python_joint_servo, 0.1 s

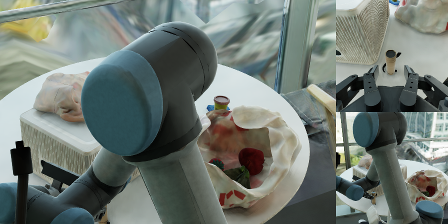R joints -135 -66 126 -149 -141 91, 368 288 82, 53 -56 -64, -72 -70 1, 51. Camera -566 323 939, 82 -19 -55, -23 -97 0
arm.servo_j([-2.357, -1.148, 2.202, -2.597, -2.452, 1.595])
arm.gripper.move(0.051)

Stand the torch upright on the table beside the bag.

arm.servo_j([-2.326, -1.268, 2.162, -2.408, -2.452, 1.643])
